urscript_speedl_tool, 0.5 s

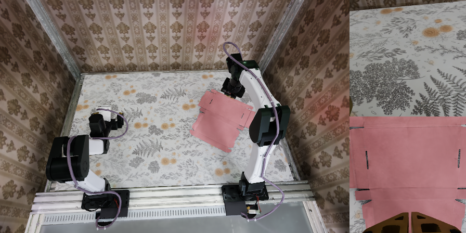R 285 767 588, 10 97 22, 86 2 -51, 0. L -321 850 525, -6 41 91, 100 6 3, 93. Camera 935, 1 86 52, 100 -1 0

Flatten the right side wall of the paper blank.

speedl(in_tool([0.030, -0.002, 0.012, 0.01, 0.05, -0.01]), a=5) # right
rq_move(255) # right
speedl(in_tool([0.000, 0.000, 0.000, 0.00, 0.00, 0.00]), a=5) # left
rq_move(0) # left
